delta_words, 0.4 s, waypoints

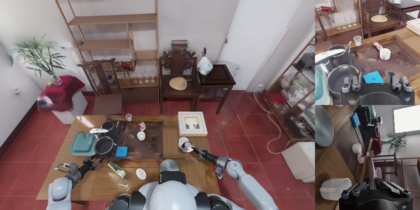R 248 1025 439, -75 28 59, -18 -96 23, 15. L -419 972 362, 29 59 75, 92 3 -38, 59. Camera 1254, -1 76 65, 100 2 0

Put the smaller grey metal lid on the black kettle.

R close 15 L right 103 up 29 away 93 tipaway 1 cw 15 tipright 9 close 1
